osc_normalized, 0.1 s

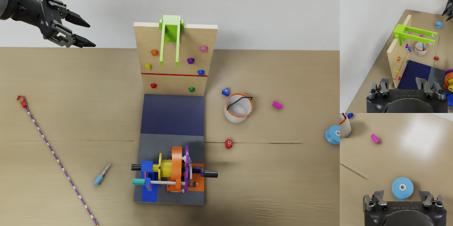R 488 -568 86, 44 25 -86, 50 -87 0, 76. L 604 188 409, 25 -59 -76, -94 -33 -5, 58. Camera 152 1 913, 45 0 -90, 0 -100 0

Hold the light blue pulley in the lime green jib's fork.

[-0.004, 0.001, 0.000, 0.000, 0.000, 0.000, -0.48, -0.003, -0.016, 0.018, -0.005, -0.006, 0.001, -0.14]
